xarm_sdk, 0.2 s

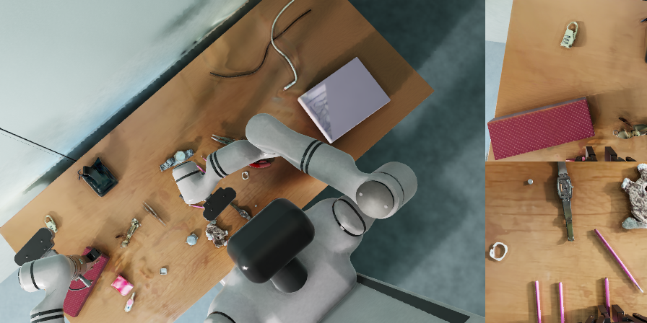R 300 37 15, 7 3 -100, -11 99 3, 12. L 312 355 128, 1 0 -100, 11 -99 0, 18. Camera 114 11 1419, 11 -9 -99, -66 -75 0
right.set_servo_cartesian([299.8, 37.3, 14.8, 178.4, 4.0, -173.9])
right.set_gripper_position(159)
left.set_servo_cartesian([312.3, 355.3, 127.5, -180.0, -0.4, 6.4])
left.set_gripper_position(239)

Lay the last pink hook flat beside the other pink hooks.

right.set_servo_cartesian([291.2, 39.4, 33.2, 178.8, 3.7, -167.8])
right.set_gripper_position(231)
left.set_servo_cartesian([312.2, 355.4, 127.5, -180.0, -0.4, 6.4])
left.set_gripper_position(253)
